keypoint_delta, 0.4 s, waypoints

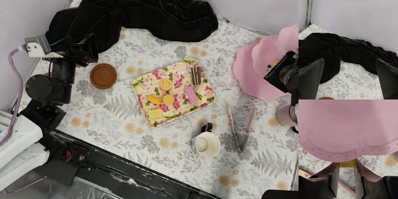R 411 602 205, 37 79 50, 81 0 -59, 24. L -205 507 293, 11 -10 99, 91 -39 -14, 86. Camera 765, 0 98 21, 100 0 0

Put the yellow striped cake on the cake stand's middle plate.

R500496499481500516518500488 L500500500
